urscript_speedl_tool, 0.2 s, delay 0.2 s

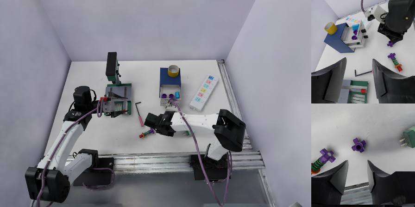R 63 886 351, 11 87 49, 97 1 -24, 39. L -136 698 404, 97 14 21, 14 41 -90, 55. Camera 954, 1 86 51, 100 -1 0

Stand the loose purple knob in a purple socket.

speedl(in_tool([0.009, -0.004, 0.037, 0.00, 0.00, 0.00]), a=5) # right
rq_move(140) # right
speedl(in_tool([0.000, 0.000, 0.000, 0.00, 0.00, 0.00]), a=5) # left
rq_move(90) # left
